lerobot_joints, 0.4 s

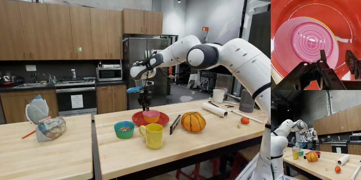R joints 5 44 -3 -71 2 101 91, 680 34 71, -26 -1 -97, 97 2 -26, 37. Camera -43 649 451, 79 -57 -24, -59 -81 -1
{"j1.pos": 5.1, "j2.pos": 44.4, "j3.pos": -3.3, "j4.pos": -70.6, "j5.pos": 1.7, "j6.pos": 101.3, "j7.pos": 90.7, "grip.pos": 42}

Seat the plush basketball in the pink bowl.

{"j1.pos": 4.8, "j2.pos": 30.6, "j3.pos": -4.7, "j4.pos": -85.4, "j5.pos": 2.2, "j6.pos": 104.8, "j7.pos": 90.9, "grip.pos": 99}
